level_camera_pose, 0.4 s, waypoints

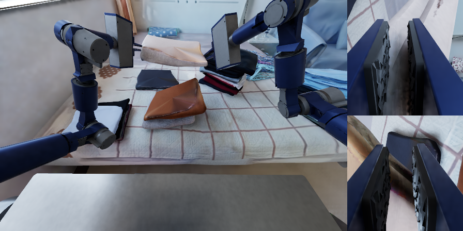R 165 223 558, -19 61 77, 24 79 -57, 11. L -152 199 578, 29 38 88, 13 -92 36, 9. Base. Camera 539, 1 76 65, 100 -2 0
R541556390481561577524579443011 L462550394529538588513408536009 B500500500

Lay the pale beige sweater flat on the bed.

R541556390481561577524579443010 B499480500
